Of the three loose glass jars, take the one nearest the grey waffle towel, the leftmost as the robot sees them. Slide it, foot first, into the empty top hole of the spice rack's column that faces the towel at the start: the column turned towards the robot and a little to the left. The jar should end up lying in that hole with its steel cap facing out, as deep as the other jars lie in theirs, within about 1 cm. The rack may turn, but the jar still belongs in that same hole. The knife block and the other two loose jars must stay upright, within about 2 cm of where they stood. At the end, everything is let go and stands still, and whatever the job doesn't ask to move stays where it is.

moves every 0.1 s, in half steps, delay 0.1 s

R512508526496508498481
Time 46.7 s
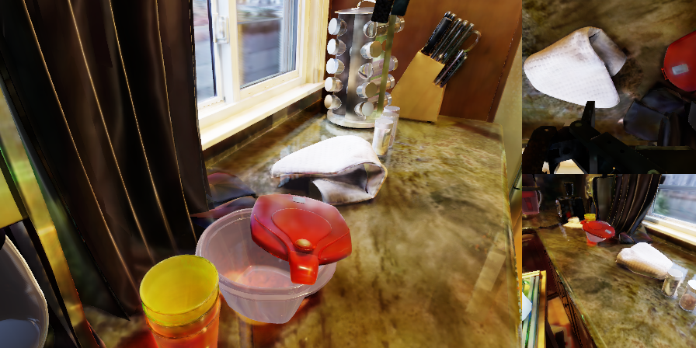C528 R546512377490599512445504416088e656452308

R525518551493514497481
R535524573489520495483
R541530587488524492492
R540530589486524491500
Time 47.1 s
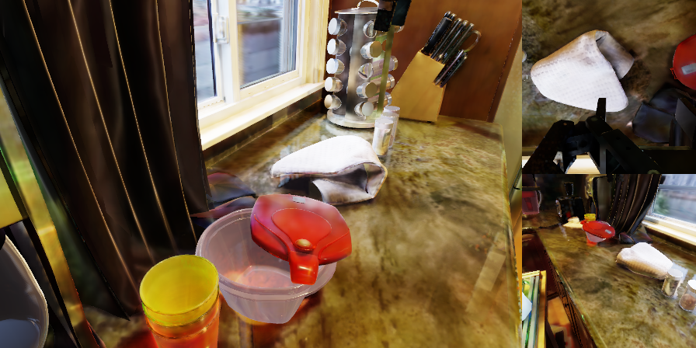C528 R551515385492599509439502421069e654451310

R538526586486524491500
R538524586487524490500
R539524584485524489500
R537524583485524489500
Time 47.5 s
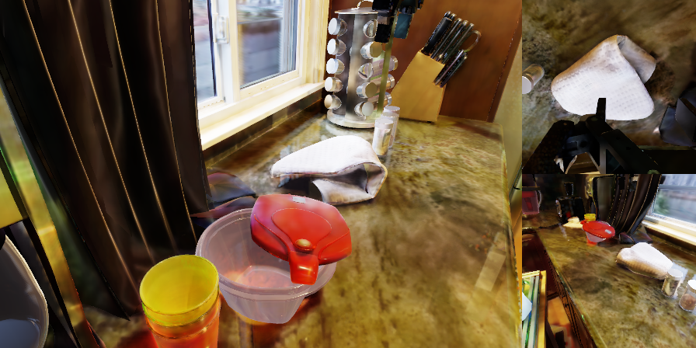C528 R557521398496600503430500428069e649450315

R537526583485524489500
R537530583485526489500
R536530580484526491500
R536532580484526491500
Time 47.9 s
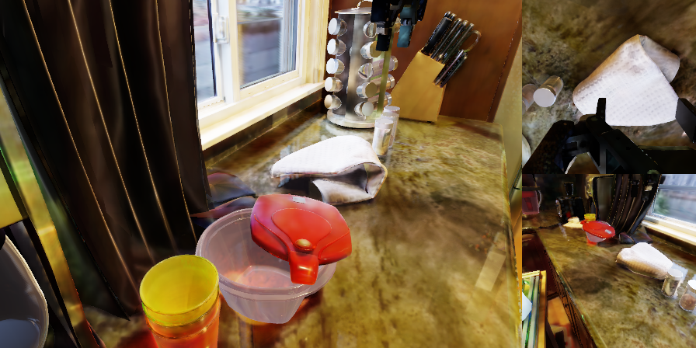C528 R562526410500600497423498437069e643450322

R534534579484526491500
R533534577484526491500
R530538573484528491500
R528542572484528492500
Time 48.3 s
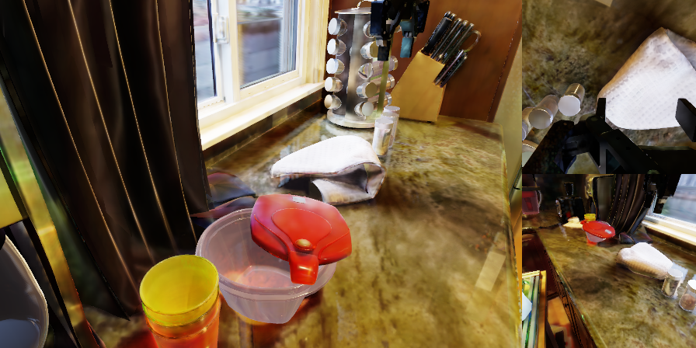C528 R569533422503600492416498446069e637451331

R526544572484528492500
R526548569484526492500
R524552568484526492500
R524554564483526494500
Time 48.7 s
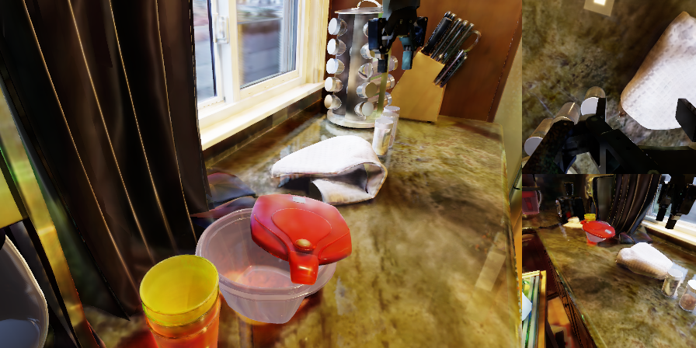C528 R574541432506599485410499457069e631453340

R519562559481528493500
R519566555482528492500
R515564549484526492500
R508546535487520494500
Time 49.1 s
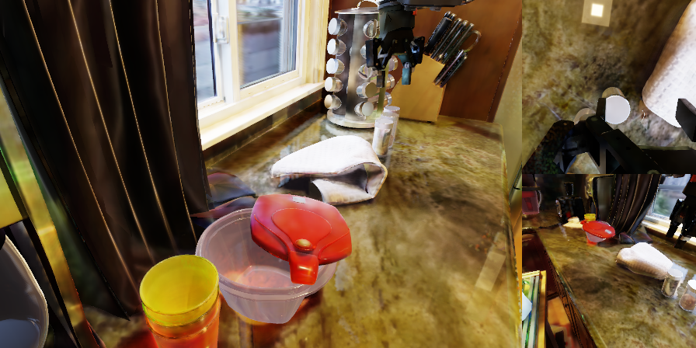C528 R578552441507597478405499468069e626457350

R503540523489516495500
R500532515490514498500
R498528508492512498500
R501524507494512499500
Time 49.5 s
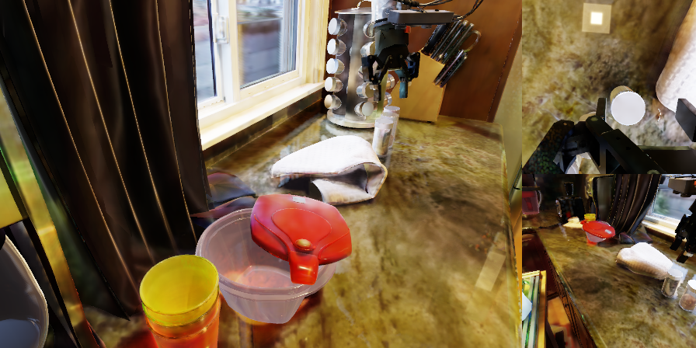C528 R578560443507596474404500473069e623461356

R501520507494510499500
R500516509496510500500
R498514510497510501500
R498514510497510501500
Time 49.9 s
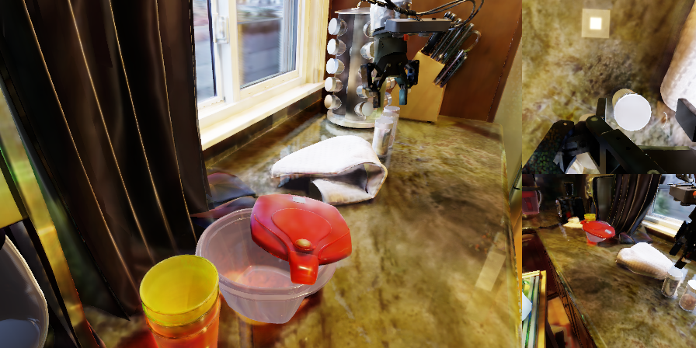C528 R579563443508596472403500475069e622462358

R497516512498510499500
R497514512498508499500
R497510512499508502500
R497504512499506502500
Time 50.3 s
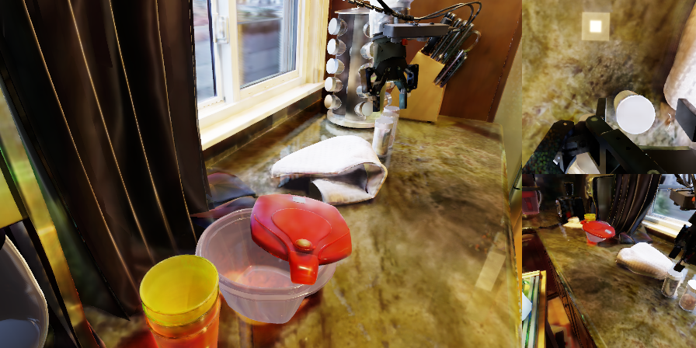C528 R579566443508595470403501477069e621463359

R497500512501506503500
R495498511501506503500
R496498509
R496498509
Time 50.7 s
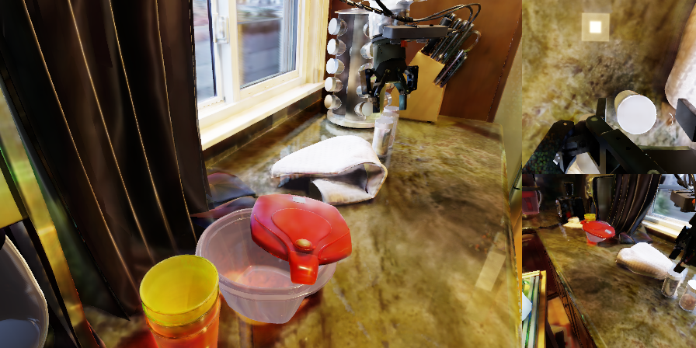C528 R579566444507595470403501478069e621463360

R496498509
R497500507
R498502504
hold
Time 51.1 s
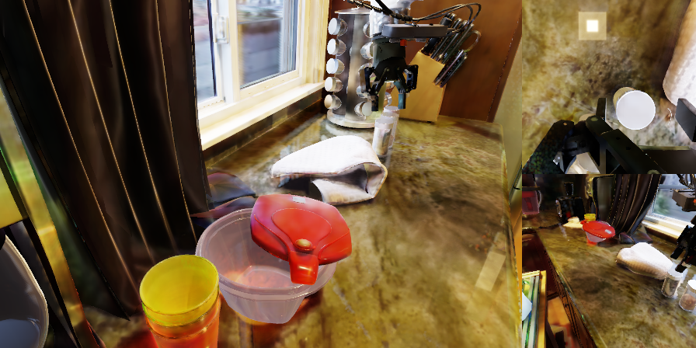C528 R579566445506595470402500480069e621464360

hold
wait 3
R498516504
R497532507
R497534505
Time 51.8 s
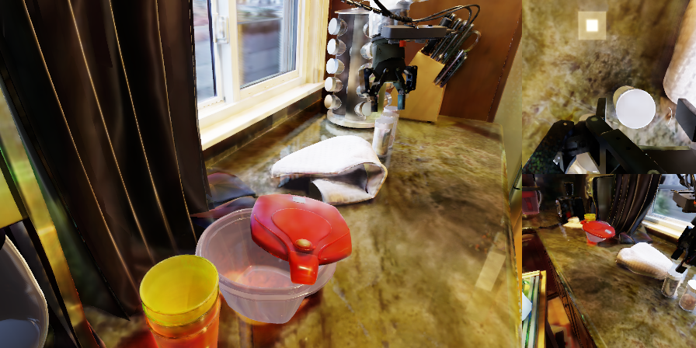C528 R579567446506595471402500480069e620464361

R500538504
R501536503
R500530500
R501524498
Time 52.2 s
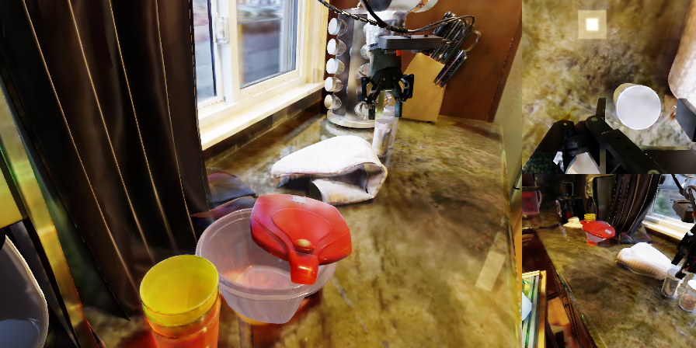C528 R578572447506595470402500480069e619466363

R502520496
R503520495
R503520493
R503522493
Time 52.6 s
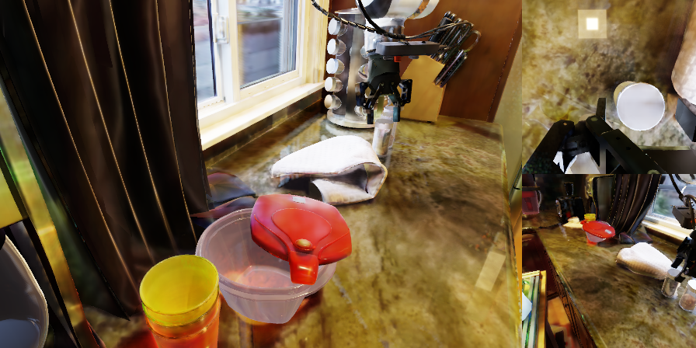C528 R578575447506595471402501481069e618467364

R504518491
R504512491
R504506491
R502504490
